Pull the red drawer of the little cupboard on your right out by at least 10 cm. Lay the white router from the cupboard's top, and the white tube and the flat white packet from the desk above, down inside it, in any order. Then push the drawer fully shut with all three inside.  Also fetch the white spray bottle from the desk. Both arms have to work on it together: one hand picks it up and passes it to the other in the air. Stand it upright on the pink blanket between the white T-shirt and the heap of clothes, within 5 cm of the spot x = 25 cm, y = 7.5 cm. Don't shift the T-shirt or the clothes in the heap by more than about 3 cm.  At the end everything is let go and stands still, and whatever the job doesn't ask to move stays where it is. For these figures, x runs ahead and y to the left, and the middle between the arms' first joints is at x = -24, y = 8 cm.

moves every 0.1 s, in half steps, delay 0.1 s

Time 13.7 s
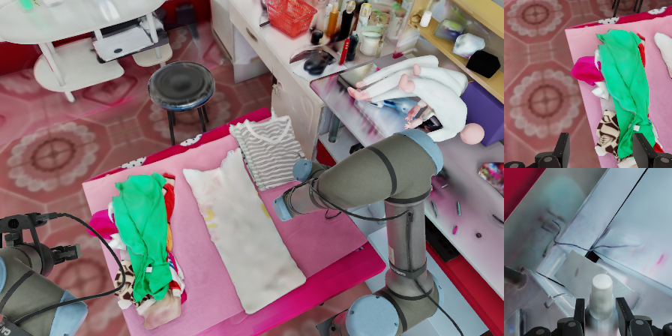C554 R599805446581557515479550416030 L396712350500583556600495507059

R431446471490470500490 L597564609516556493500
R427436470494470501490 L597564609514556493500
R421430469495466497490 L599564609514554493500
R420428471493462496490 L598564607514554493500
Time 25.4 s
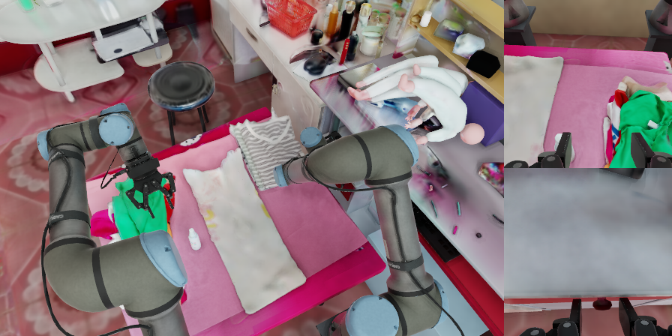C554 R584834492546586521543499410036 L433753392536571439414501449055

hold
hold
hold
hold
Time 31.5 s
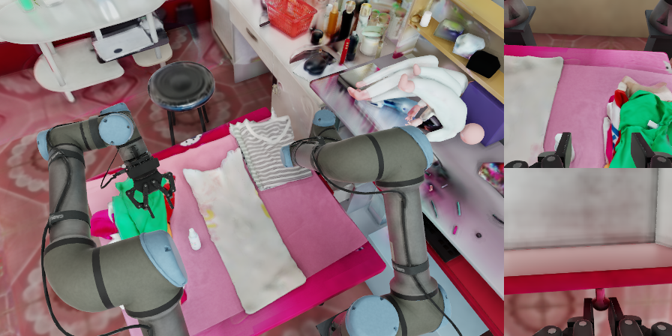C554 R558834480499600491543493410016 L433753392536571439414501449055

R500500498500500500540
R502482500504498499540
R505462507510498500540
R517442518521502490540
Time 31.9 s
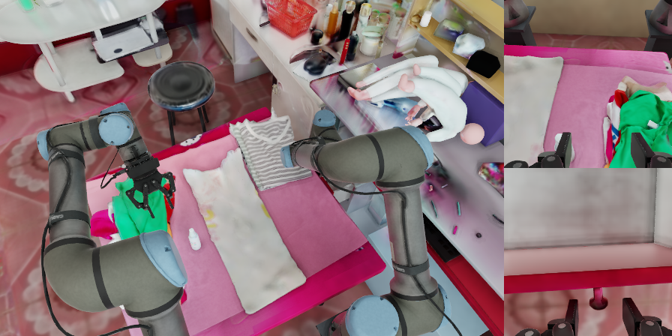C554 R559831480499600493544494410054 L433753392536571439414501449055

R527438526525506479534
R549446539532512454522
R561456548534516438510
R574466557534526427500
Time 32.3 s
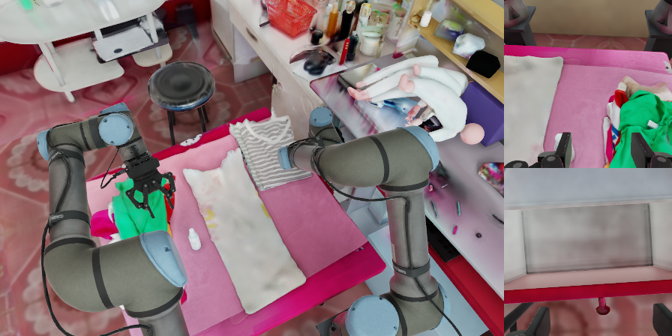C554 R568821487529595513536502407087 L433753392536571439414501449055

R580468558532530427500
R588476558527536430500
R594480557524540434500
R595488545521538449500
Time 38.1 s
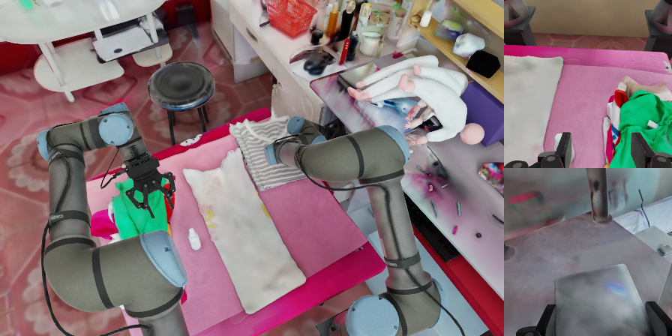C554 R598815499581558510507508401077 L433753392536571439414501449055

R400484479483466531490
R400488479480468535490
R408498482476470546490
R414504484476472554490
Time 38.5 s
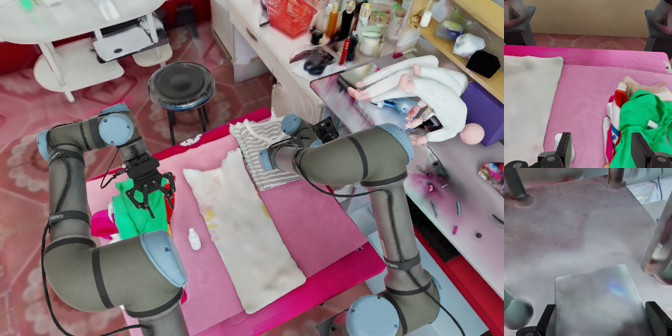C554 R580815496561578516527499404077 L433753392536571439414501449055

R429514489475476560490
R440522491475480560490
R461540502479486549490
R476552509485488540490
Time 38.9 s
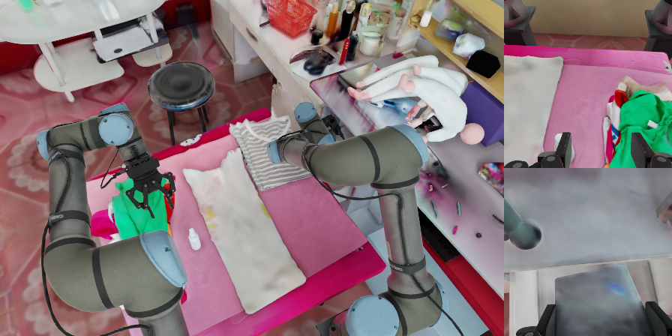C554 R570820494528596508539496408077 L433753392536571439414501449055

R497572516491492523490
R508578520495494515490
R518582522499498504490
R520578521
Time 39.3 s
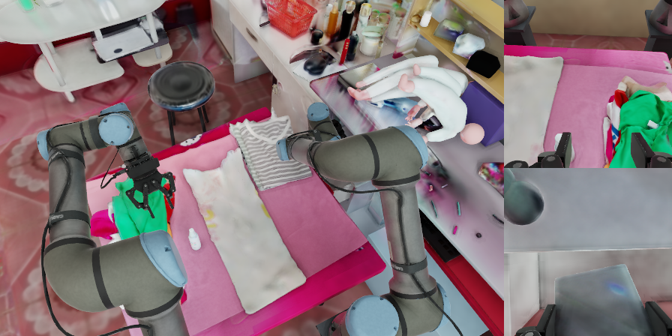C554 R571835498520598506542497409077 L433753392536571439414501449055

R524570520506498493490
R528568520506498489490
R523558515508498490490
R514554511506500493490
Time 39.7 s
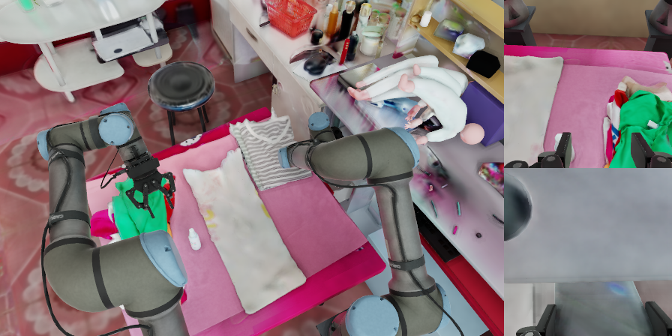C554 R576847501525596510543498410077 L433753392536571439414501449055

R503538505504500501490
R496532501
R492522498499500506490
R492522498497500505490
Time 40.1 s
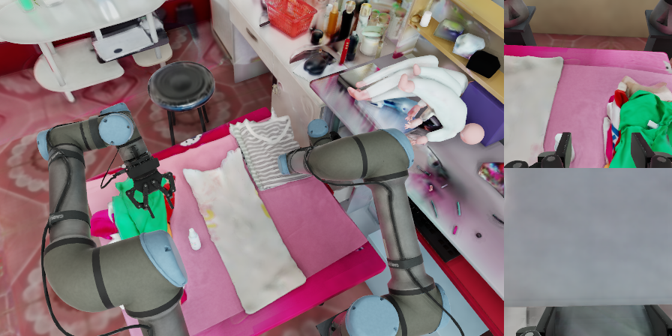C554 R576852501524596511543500410077 L433753392536571439414501449055

R495518497497500505490
R497514497497500505490
R498508498
hold
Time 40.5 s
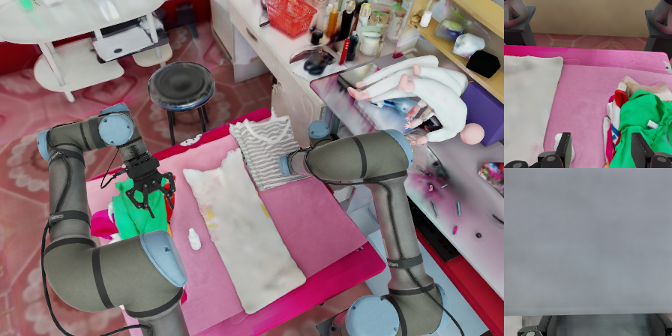C554 R575854501520597509543499410076 L433753392536571439414501449055

hold
hold
hold
R500498500500500500514
R500498500500500500512
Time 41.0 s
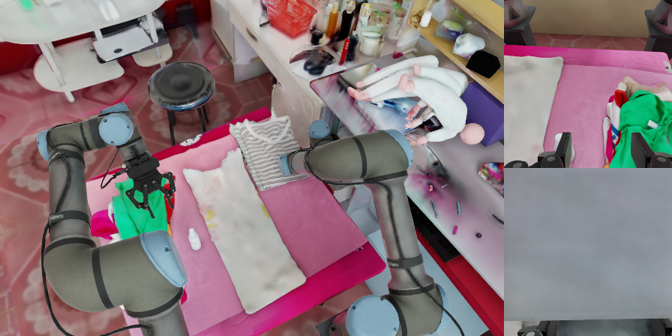C554 R575855501520597509543499410078 L433753392536571439414501449055

R497478497500500500512
R493458494500500500507
R485428493
R481414492
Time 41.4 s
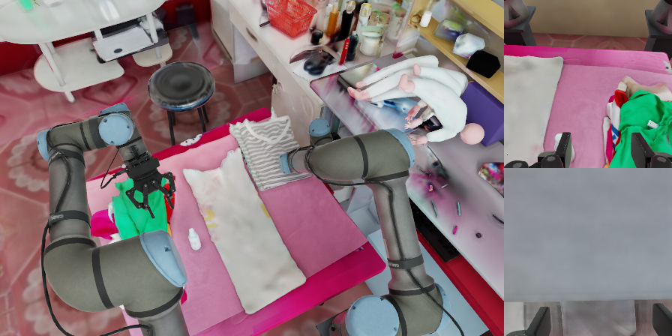C554 R574849500521597508543499410087 L433753392536571439414501449055

R474396488503500495500
R471388484506500491500
R460374477510498482500
R457366470511500478500
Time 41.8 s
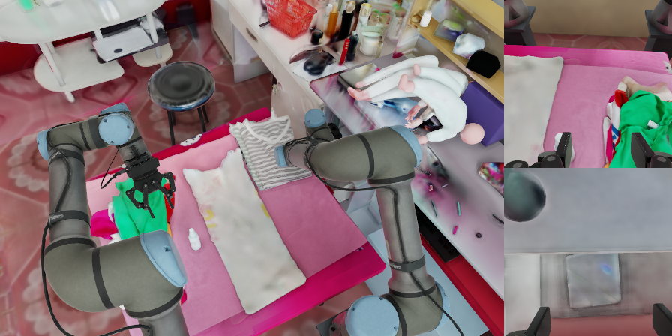C554 R568826496528595512543499410087 L433753392536571439414501449055

R455364454511500478500
R460366438510500482500
R462368418509500488500
R464370409506500489500
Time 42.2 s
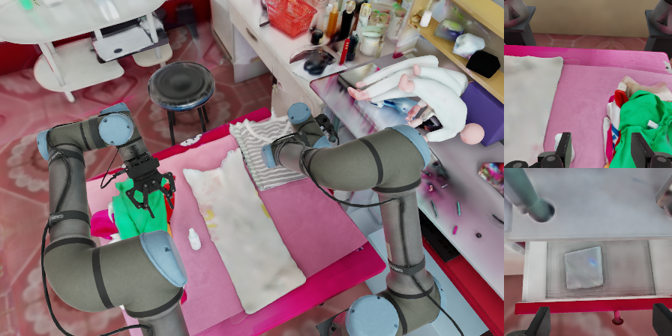C554 R561802484538591518543499410087 L433753392536571439414501449055

R480372404503498495500
R492372402503496495500
R521368402502492498500
R537368402500490500500
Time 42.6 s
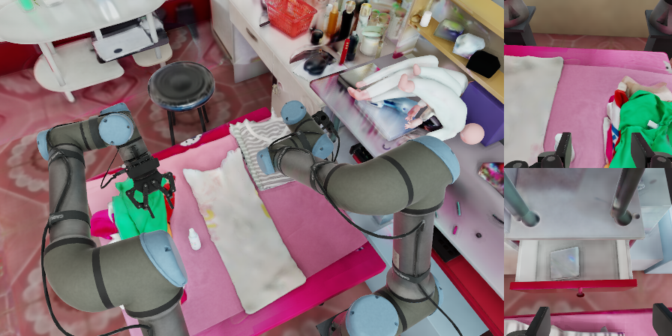C554 R560782468541589520545499411087 L433753392536571439414501449055

R554368401500488502500
R558370402499488504500
R561374405499488504500
R565378406497486505500
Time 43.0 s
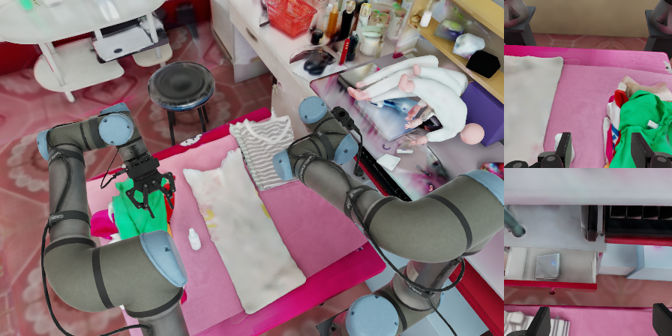C554 R570758451537590522552499414087 L433753392536571439414501449055

R579404419494486509500
R593428430491484512500
R608462445488482516500
R615476451486480519500
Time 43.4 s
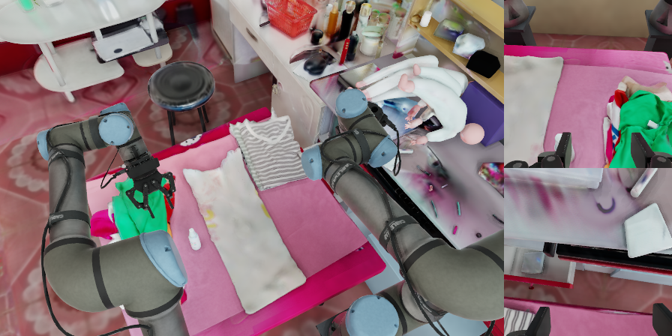C554 R589743436527594520562499421087 L433753392536571439414501449055

R599488466488484518500
R575488475491488514500
R537494488495494505500
R516496493
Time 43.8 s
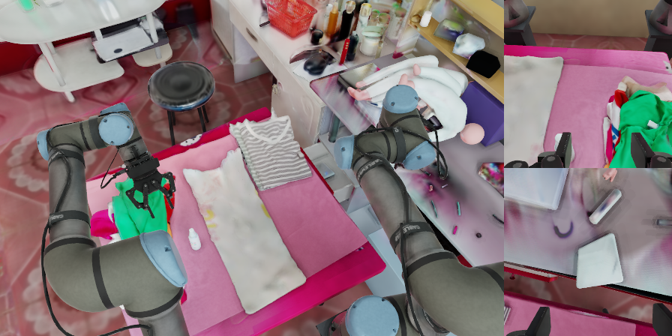C554 R601742432518597516567499426087 L433753392536571439414501449055

hold
hold
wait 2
R513506515494498511492
R526514530484494519492
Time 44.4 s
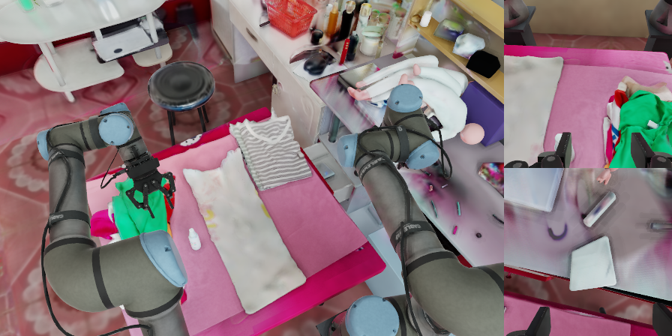C554 R601742432518597515567499426087 L433753392536571439414501449055

R537530539479492524493
R533536538479492522500
R522548523487496514500
R512552513492498507500
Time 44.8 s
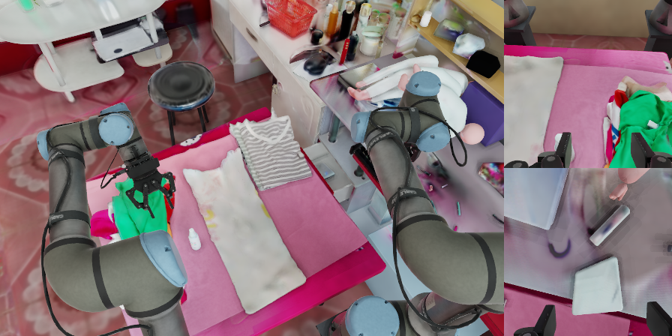C554 R607747439503600503570500429080 L433753392536571439414501449055

R502546500
R502534500
R500522498
R500516500
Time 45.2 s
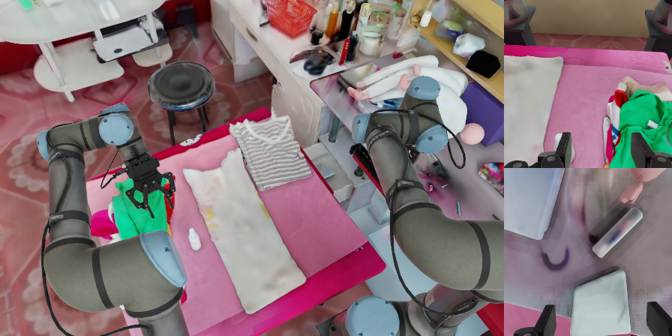C554 R607754439503600502571499429080 L433753392536571439414501449055

R500510498
R500506498
hold
hold
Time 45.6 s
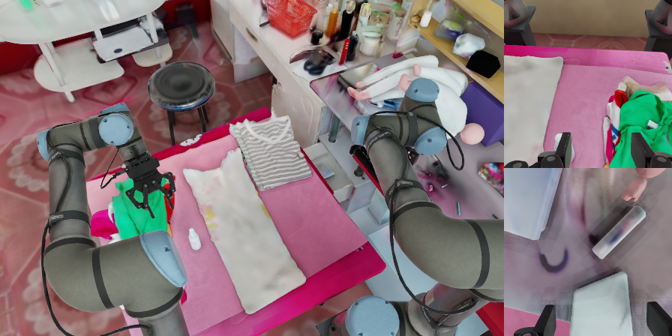C554 R607755439503600502571499429080 L433753392536571439414501449055

hold
R500502500500500500460
R500500500500500500460
R500500500500500500460
R500500500500500500460
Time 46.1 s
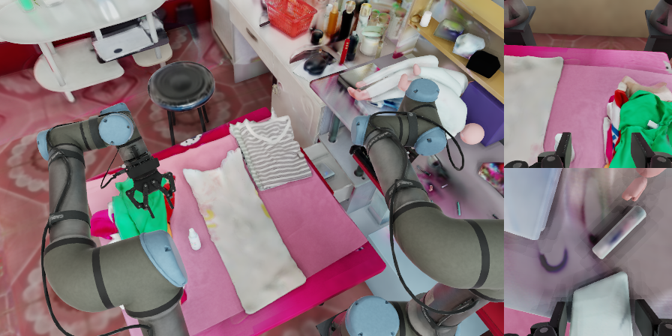C554 R608754439503600502571499429051 L433753392536571439414501449055

R500500500500500500460
R500500500500500500460
R500500500500500500460
hold
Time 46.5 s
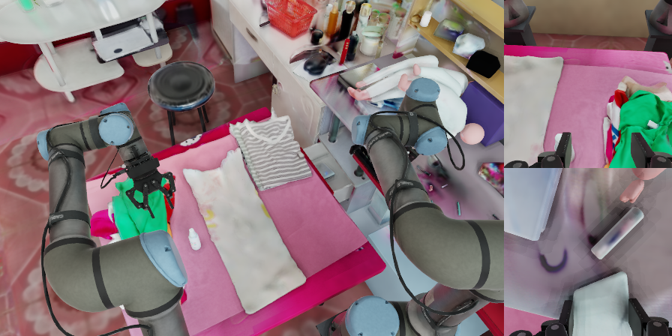C554 R608754439503600502571499429050 L433753392536571439414501449055

hold
hold
R498478500
R496458499
R480436496503504497490
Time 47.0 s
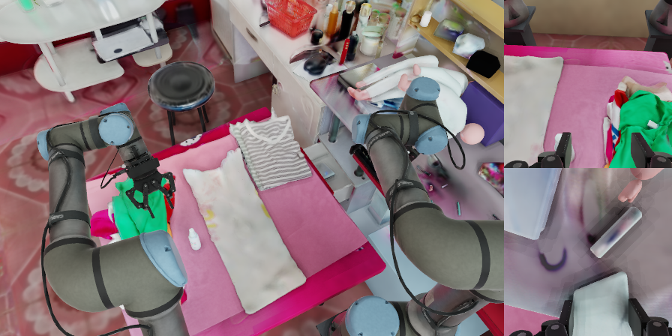C554 R608751439503600502571499429050 L433753392536571439414501449055

R468428497505506495490
R419444497514520481490
R381466501522530472490
R355498510526536465490
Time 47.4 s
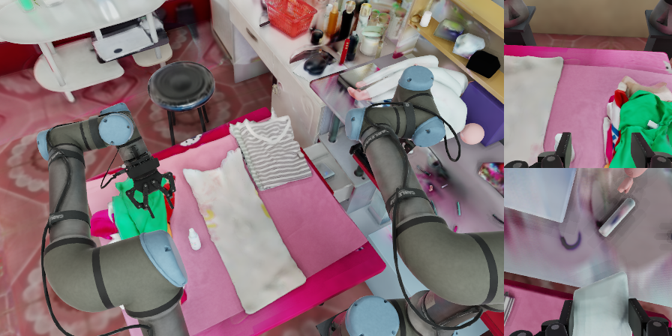C554 R592741439517598510560498420050 L433753392536571439414501449055

R364512522526534467490
R389552550518524473490
R411580573512516480490
R431610592507508487490
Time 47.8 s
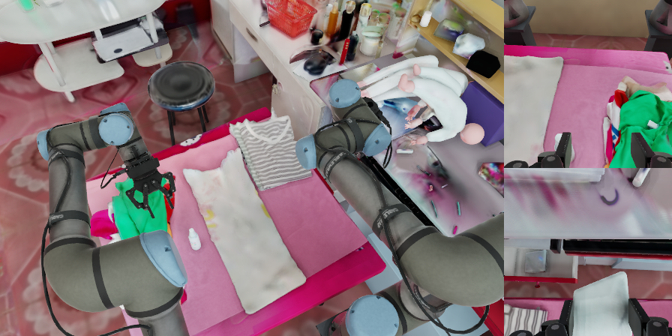C554 R574749447533593517548499412050 L433753392536571439414501449055

R434614598507508487490
R437620601506506489490
R439620602504506489490
R462622590504504493490
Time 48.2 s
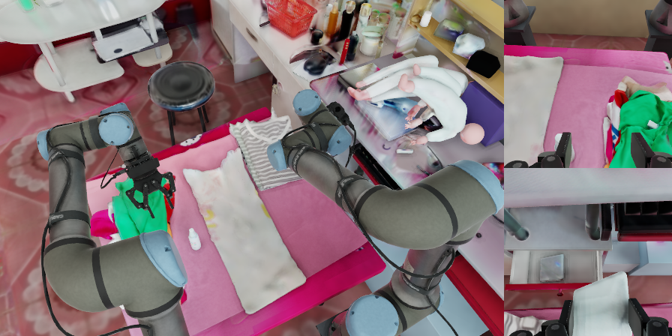C554 R561773467542589519544499410050 L433753392536571439414501449055

R485620581501506496490
R521622564496506501490
R539626557493506505490
R551636550492504507490
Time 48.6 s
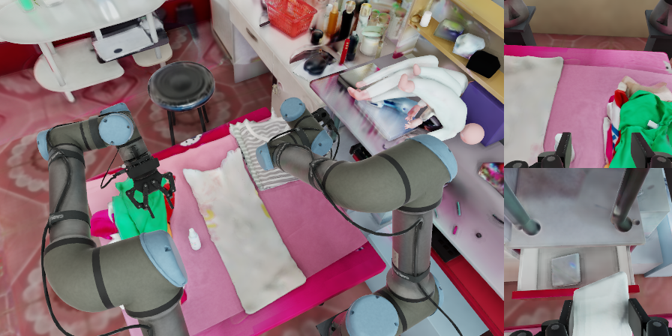C554 R564796479541590516541497409050 L433753392536571439414501449055

R549644547492504507490
R549634537491504506490
R549618531490506508490
R544600514490508510490
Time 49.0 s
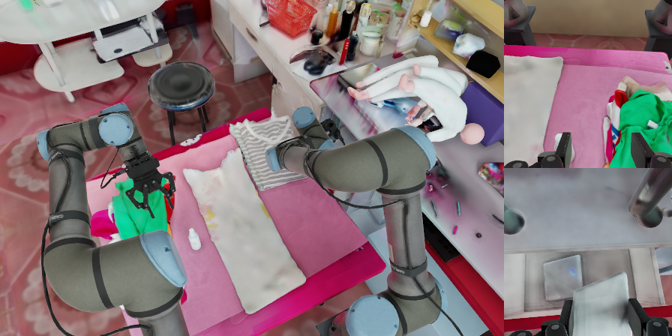C554 R572817485538592510538494408050 L433753392536571439414501449055

R536592502487510512490
R529586488487510514490
R526584485485510515490
R524578483487508514490
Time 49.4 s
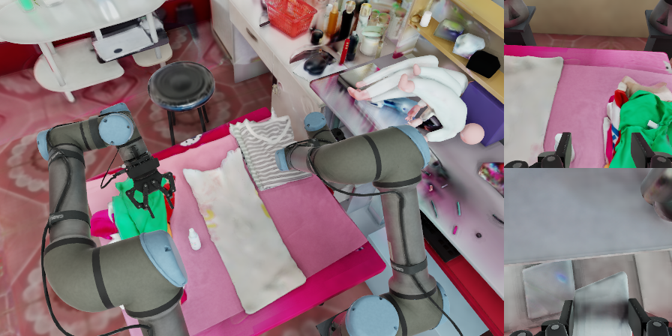C554 R578833484531595500533490406050 L433753392536571439414501449055

R521572486490506510490
R517566489495504505490
R514562493495504503490
R512560492496504501490
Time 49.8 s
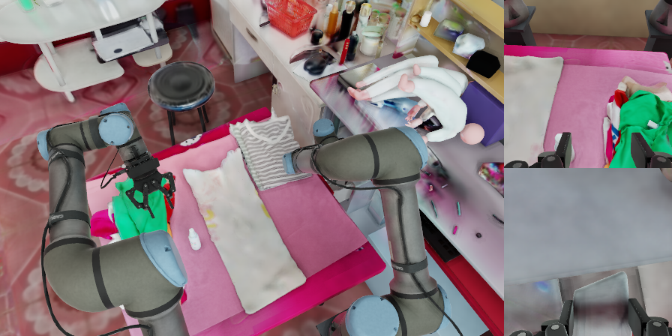C554 R581846482526596495531486406050 L433753392536571439414501449055

R514558493495504503490
R508548493495504503490
R503536495495502503490
R498518498
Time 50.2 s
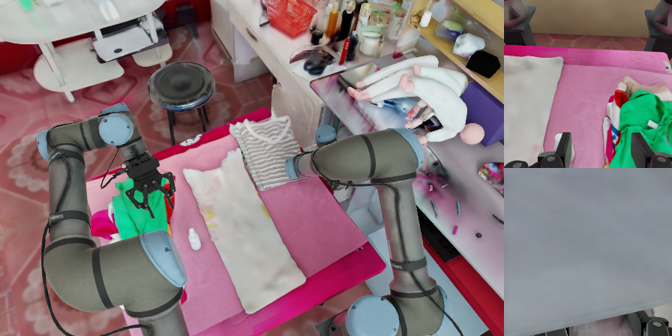C554 R583855481524597491529484406050 L433753392536571439414501449055

R500508498
hold
hold
hold
R500500498500500500514
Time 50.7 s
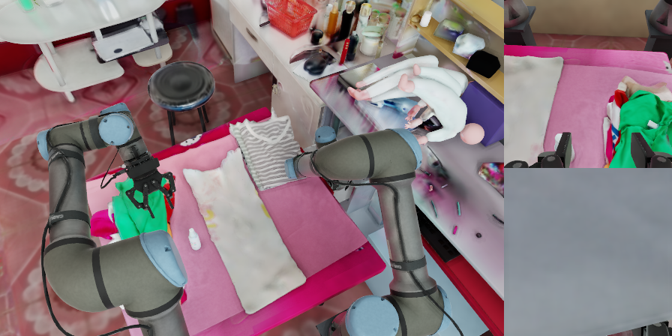C554 R583855481524597491529484406050 L433753392536571439414501449055

R500500498500500500512
R496478507504500499512
R494458517509500498506
R485428521511496498500
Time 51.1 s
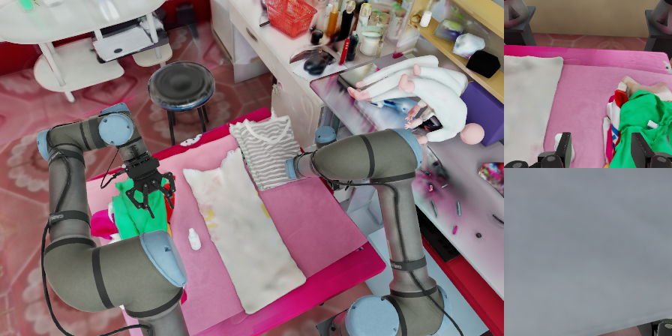C554 R582851483525597494529486405062 L433753392536571439414501449055

R479416520511492498500
R470400516511488496500
R466394513514488493500
R455380509517486485500
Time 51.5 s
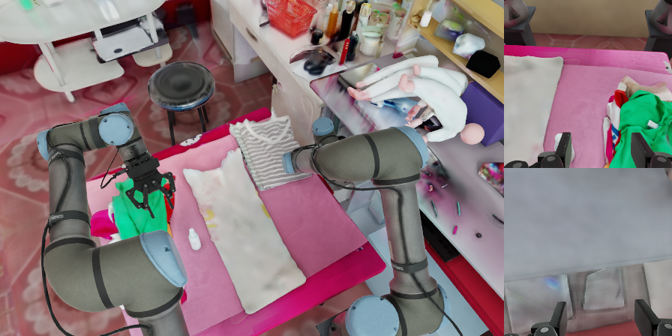C554 R578836485527596501534491406062 L433753392536571439414501449055

R446370505521486478500
R439362491519488477500
R439362479514490481500
R439360458509494486500
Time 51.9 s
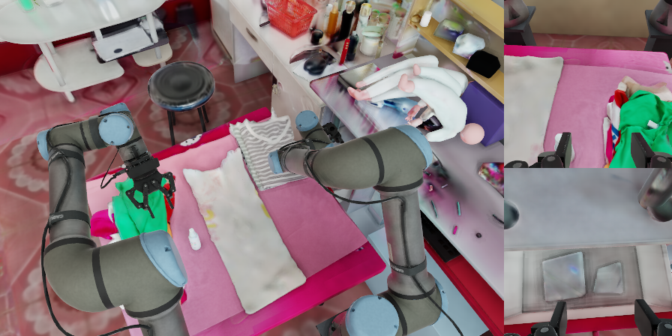C554 R568812484539591514541497409062 L433753392536571439414501449055

R438360448506496489500
R455360433505500495500
R472362429
R510364416502504500500
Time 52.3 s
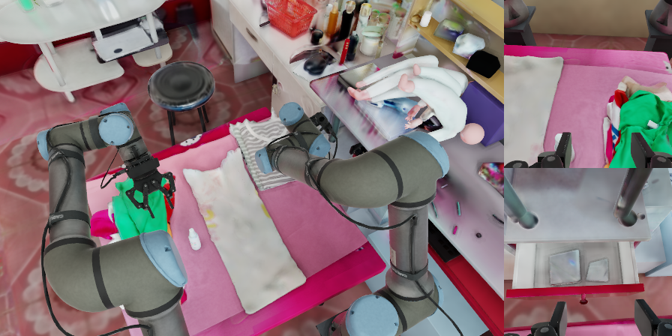C554 R560787473543589517542498409062 L433753392536571439414501449055

R534366409500506502500
R554368401500508502500
R558370400499508504500
R561374405501506504500
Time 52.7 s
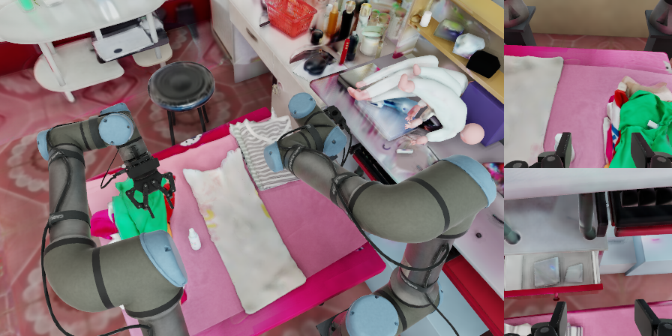C554 R567763455543589515538497408062 L433753392536571439414501449055

R564380409501506506500
R581406438498506510500
R596432461497508512500
R611462495497508516500
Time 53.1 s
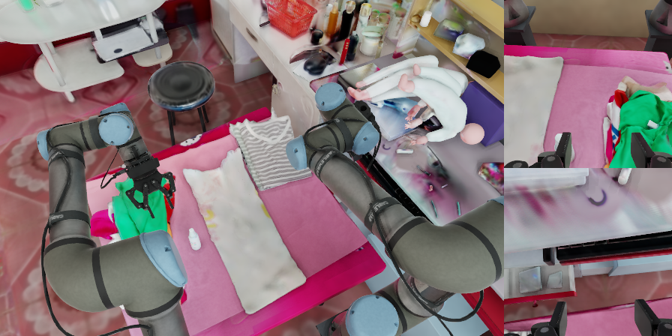C554 R582745443538592512534498406062 L433753392536571439414501449055

R619474507496508518500
R625482518494508519500
R625486518494508517500
R601488515497506514500
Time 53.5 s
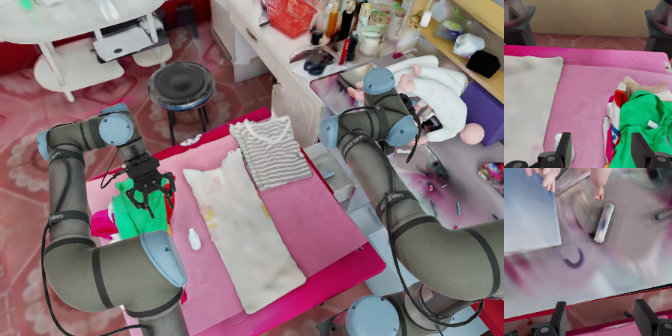C554 R604741445528596508529499404062 L433753392536571439414501449055

R579492513497506512500
R540494506499502506500
R516498503
hold
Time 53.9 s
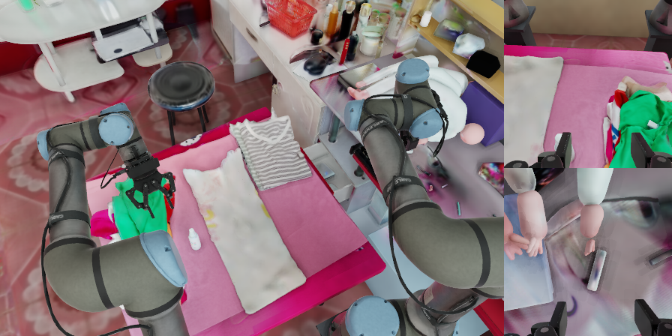C554 R614740447524597506527499404062 L433753392536571439414501449055

hold
hold
hold
R517510506498504510470
R532522513496506520470
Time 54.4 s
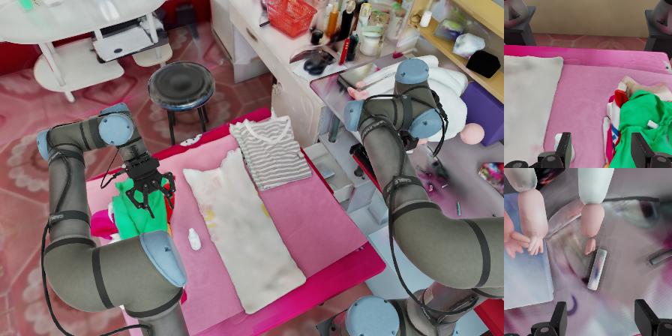C554 R614741447523597506527499404060 L433753392536571439414501449055

R538538514495508522472
R526548512497504516488
R515550505498502508500
R508550502
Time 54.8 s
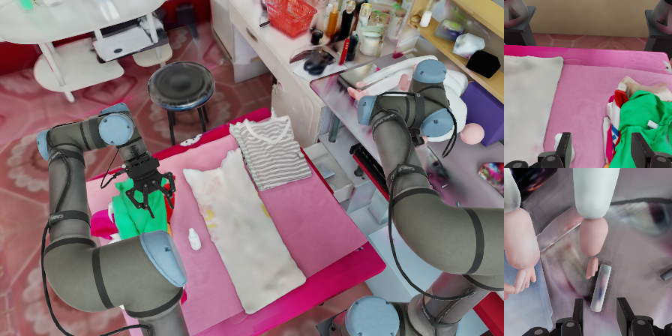C554 R620748449512599503524500403032 L433753392536571439414501449055

R502536500
R502524500
R502512500
R500510500
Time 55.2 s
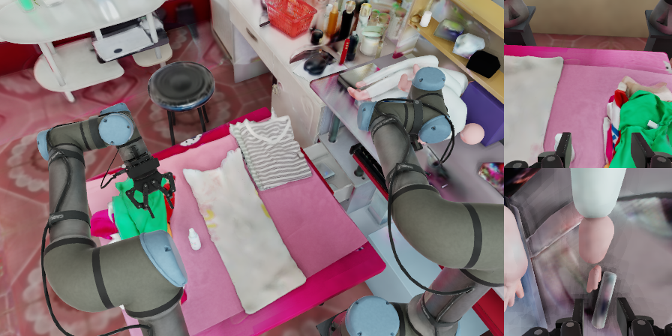C554 R620753449512599503524500403032 L433753392536571439414501449055

R500506500
R500504500
hold
hold
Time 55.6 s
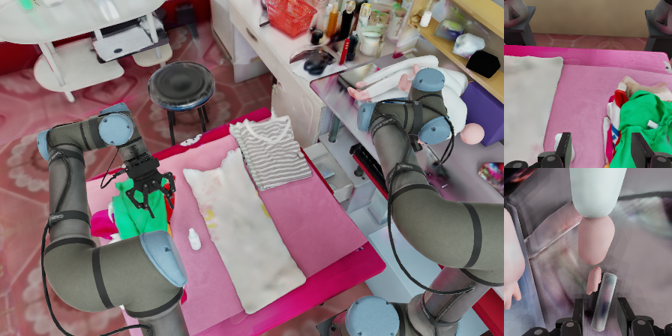C554 R620754449512599503524500403032 L433753392536571439414501449055

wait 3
R500500500498500500468
R500500500500500500468
R500500500500500500470
R500500500500500500485
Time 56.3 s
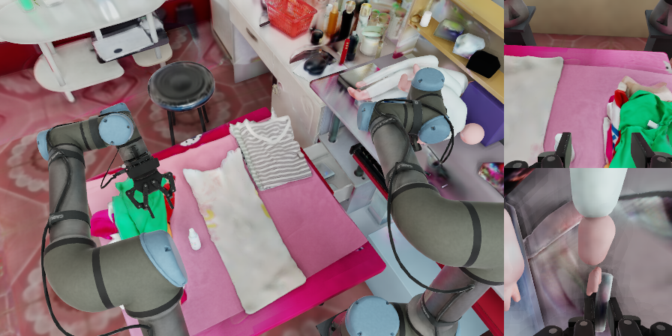C554 R620754449512599503524500403011 L433753392536571439414501449055

R500500498500500500490
R500500500500500500490
R500500500500500500490
hold
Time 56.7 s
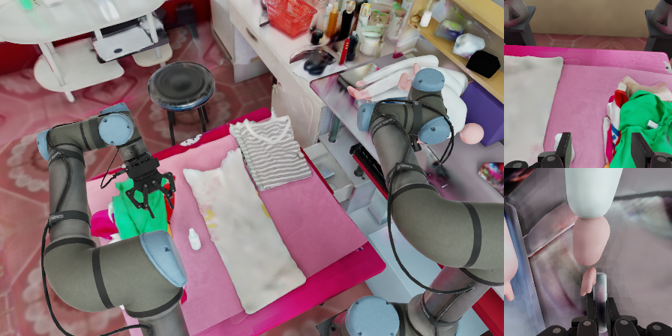C554 R620754449512599503524500403011 L433753392536571439414501449055

hold
hold
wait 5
R495490487
R491480474
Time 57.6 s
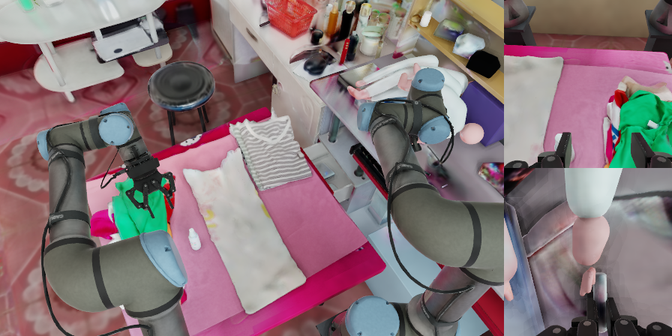C554 R620754449512599502524499403011 L433753392536571439414501449055

R461468463501498494490
R435464461504494491490
R394460461505488485490
R378460460506486481490
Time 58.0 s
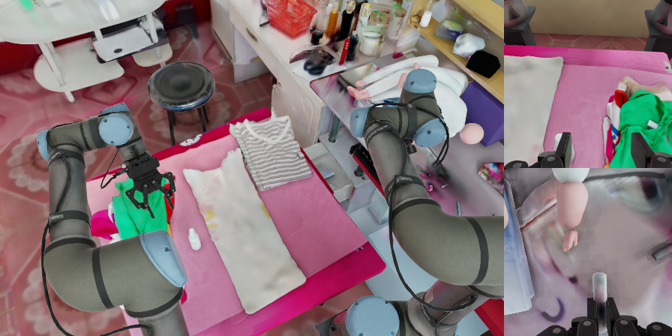C554 R610747442517599504527500404011 L433753392536571439414501449055

R362464466507484477490
R361468472509484477490
R373496500509486479490
R387522523508488483490
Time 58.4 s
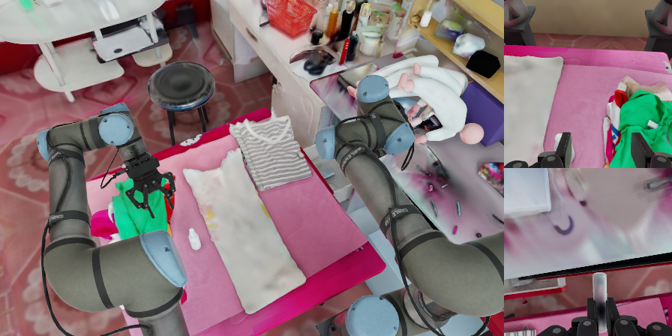C554 R584742437530595511537500407011 L433753392536571439414501449055

R411568561505492485490
R423596582504494489490
R436618599504496489490
R436618599504496491490
